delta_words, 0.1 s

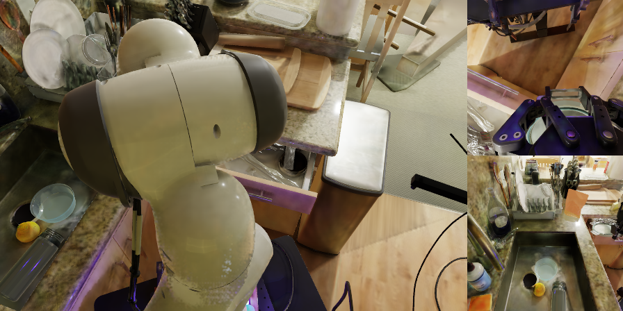R -165 800 525, 3 99 -16, -99 0 -17, 50. Camera 1003, 1 80 61, 100 -1 0

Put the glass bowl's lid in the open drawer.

R right 37 down 2 away 6 tipnear 5 cw 8 tipleft 1 close 40
